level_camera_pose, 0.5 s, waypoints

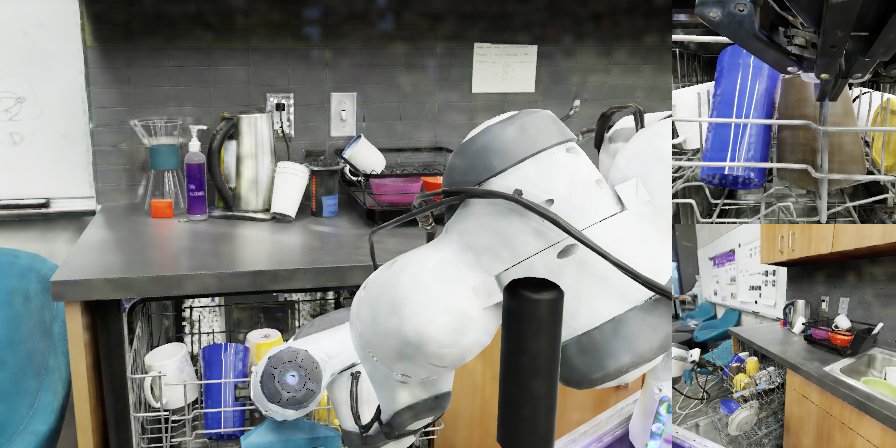R -97 529 993, -15 51 85, 99 1 16, 5. Camera 382, 0 25 97, 100 0 0
R476632498485551585599501516005

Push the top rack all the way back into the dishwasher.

R471632531485550585598500518000
